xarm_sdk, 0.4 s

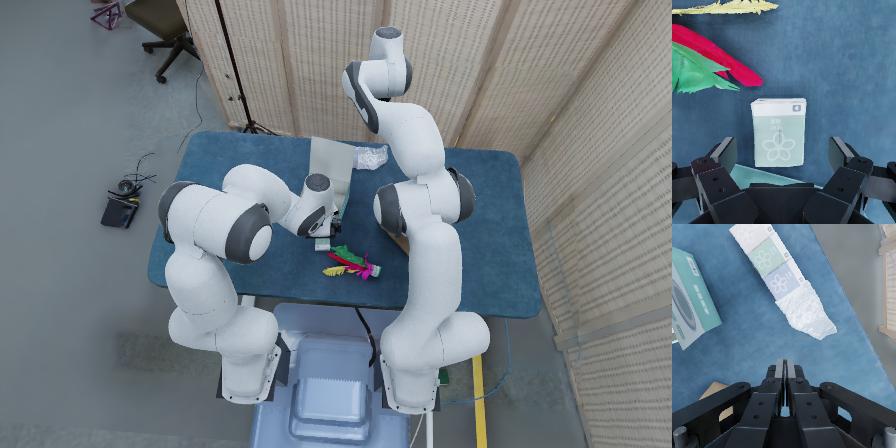R 728 -112 291, 0 0 -100, 84 -54 0, 1. L 395 56 66, 0 0 -100, -7 100 0, 76. Camera -180 -25 1255, 46 2 -89, 6 -100 0
right.set_servo_cartesian([727.9, -112.3, 291.4, 179.9, -0.2, 57.3])
right.set_gripper_position(12)
left.set_servo_cartesian([395.5, 56.3, 66.5, 179.8, -0.2, -175.9])
left.set_gripper_position(759)

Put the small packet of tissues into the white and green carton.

right.set_servo_cartesian([727.7, -112.3, 291.3, 179.9, -0.2, 57.2])
right.set_gripper_position(2)
left.set_servo_cartesian([401.2, 50.9, 33.7, 180.0, -0.1, -175.4])
left.set_gripper_position(760)
